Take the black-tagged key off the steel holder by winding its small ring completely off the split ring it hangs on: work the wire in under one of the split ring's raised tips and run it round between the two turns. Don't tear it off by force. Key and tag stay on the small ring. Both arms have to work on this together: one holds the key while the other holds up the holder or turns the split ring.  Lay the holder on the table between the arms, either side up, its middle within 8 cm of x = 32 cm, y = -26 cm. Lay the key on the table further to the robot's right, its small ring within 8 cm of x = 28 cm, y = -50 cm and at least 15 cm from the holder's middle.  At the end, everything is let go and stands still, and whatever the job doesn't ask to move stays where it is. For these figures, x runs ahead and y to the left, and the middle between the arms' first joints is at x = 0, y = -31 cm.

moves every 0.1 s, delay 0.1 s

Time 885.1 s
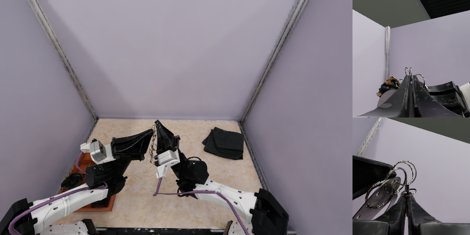C545 R486596332451425545587456521004 L482592320550417523542500409002

R499502501
R499502501
R499502501
R499502501
R499502501
R499502500
R499502500
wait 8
R504501503 L498500500
R508501505 L497500499
R522504506498501497497 L492507498498500505499
R535508507497503494497 L487513497495500510499
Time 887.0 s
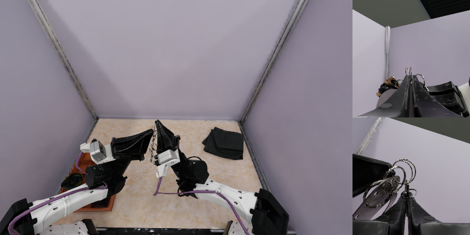C545 R487596333451425545587455520004 L481592320550417523542500409002

R530510504496501494497 L488513498495500510499
R530512502495501492497 L489515502495500512499
R526519505493500490497 L494522507493501514499
R516526509492499489497 L500525510492501513499
R516532515490501486497 L500527511491501514499
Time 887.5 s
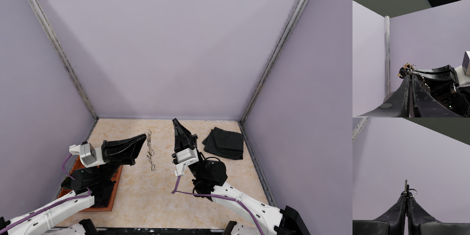C545 R505595334450429550585450514004 L476597318561426528543501409002

R512538518489501483497 L500525510492501514499
R509542520488502483497 L500524510493501513499
R510546522487503481497 L500525511493501514499
R507549522486502480497 L501526511492501514499
R505545520487502483497 L501523510493501512499
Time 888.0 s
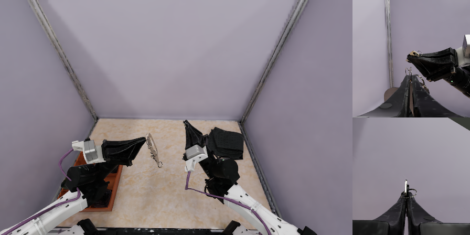C545 R512603339442443559577437515004 L475604321572438533542501409002

R505550521487503482497 L501523510493501513499
R504553521487503480497 L501524511493501513499
R504547519489503483497 L500520511494500512499
R506549520489504482497 L501519511494500512499
R505551518489503481497 L500517511495500513499
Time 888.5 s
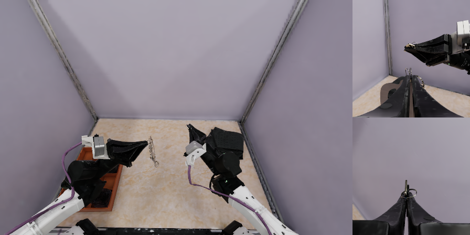C545 R516615346437463568565426519004 L476614324581454537541497409002

R505545516490503483497 L499509509497500510499
R506549516489503482497 L499506510498499511499
R506552516488503481497 L500504510499499511499
R505546515490503484497 L499500510501499510499
R506550516489503483497 L501504511500499511499
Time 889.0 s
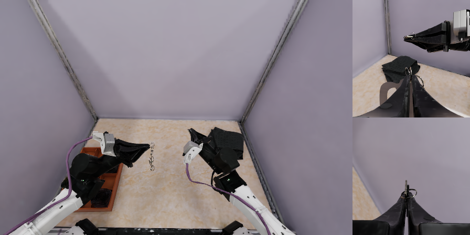C545 R519628351436484575550417525004 L477622327587471540541495409002

R506554516488503482497 L502508514499499512499
R505549515489503484497 L502505513499499510499
R506552514488503483497 L502506515499499511499
R507553513488502482497 L502507516498499513499
R507544512490502484497 L501502514500499510499
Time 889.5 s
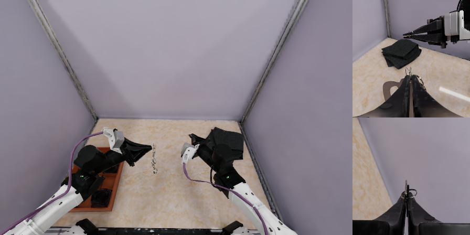C545 R521641354437503577536413533004 L478629330590485541541495409002

R509547512489503483497 L502504515499500511499
R509547510489503482497 L503508515499500513499
R508537509491503486497 L502503514500500510499
R511539509490503484497 L503504515500500511499
R513540509489503483497 L504506515499500512499
